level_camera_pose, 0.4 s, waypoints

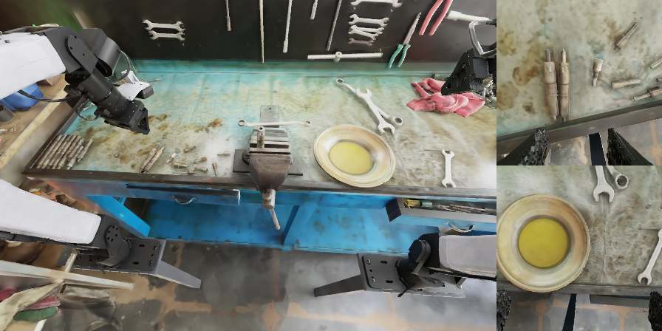R 413 250 334, 1 89 46, 100 2 -5, 94. L -309 402 402, 7 98 20, 94 0 -34, 42. Camera 563, -2 83 56, 100 3 0
R603562334501589546600502495094 L423601351507598520594500466042

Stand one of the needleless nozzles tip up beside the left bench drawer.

L429626355503599513587504451042
